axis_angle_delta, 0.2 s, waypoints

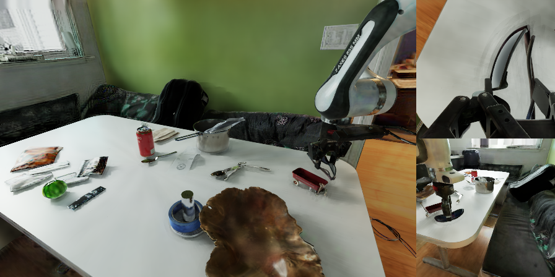R 453 -127 33, -1 -2 -100, 56 83 -2, 51. Camera 242 568 439, 71 -56 -43, -63 -77 -3

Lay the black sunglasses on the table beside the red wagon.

position: 0.3 0.0 0.1; rotation: 0.87 -0.45 0.22 0.7; gripper: 1.1
